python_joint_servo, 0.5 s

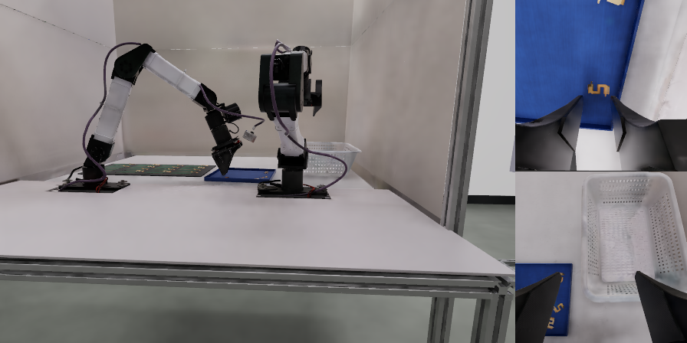R joints -11 34 47 -38 -6 -2, 233 -332 236, 90 -7 -43, -8 -100 0, 94. L joints -67 111 78 -35 8 19, 148 -79 36, 1 -39 -92, -100 -5 1, 37. Camera -890 -273 226, 98 8 -18, 8 -100 0
right.servo_j([-0.185, 0.595, 0.824, -0.666, -0.097, -0.038])
right.gripper.move(0.094)
left.servo_j([-1.176, 1.937, 1.359, -0.612, 0.141, 0.323])
left.gripper.move(0.037)

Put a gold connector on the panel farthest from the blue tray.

left.servo_j([-1.182, 1.950, 1.392, -0.619, 0.142, 0.328])
left.gripper.move(0.036)
